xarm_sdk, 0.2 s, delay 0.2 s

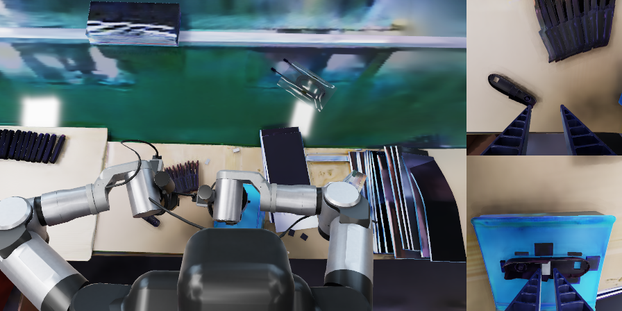R 302 -32 40, 9 -1 -100, 99 -11 9, 16. L 288 187 97, 8 0 -100, 0 -100 0, 37. Camera 76 -20 1268, 30 0 -95, 1 -100 0
right.set_servo_cartesian([302.3, -32.5, 40.0, 174.6, 0.0, 83.7])
right.set_gripper_position(136)
left.set_servo_cartesian([288.4, 187.1, 97.1, 180.0, -4.8, 0.0])
left.set_gripper_position(308)

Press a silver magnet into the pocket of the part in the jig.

right.set_servo_cartesian([302.0, -33.7, 43.4, 174.8, 0.0, 83.2])
right.set_gripper_position(116)
left.set_servo_cartesian([288.5, 187.3, 97.1, 180.0, -4.8, 0.0])
left.set_gripper_position(311)
